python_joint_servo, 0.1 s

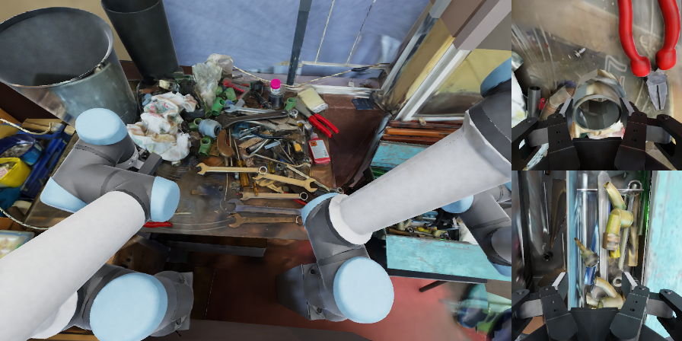R joints -261 -70 131 -150 -90 17, 202 -640 -22, 0 0 -100, -99 13 0, 60. L joints -196 -107 145 -130 -76 99, 336 330 98, 11 22 -97, -90 43 0, 49. Camera 18 1 706, 47 -5 -88, -7 -100 3
right.servo_j([-4.548, -1.227, 2.280, -2.626, -1.575, 0.298])
right.gripper.move(0.060)
left.servo_j([-3.429, -1.876, 2.529, -2.265, -1.335, 1.723])
left.gripper.move(0.049)

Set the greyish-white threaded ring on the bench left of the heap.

left.servo_j([-3.416, -1.887, 2.548, -2.280, -1.332, 1.759])
left.gripper.move(0.009)
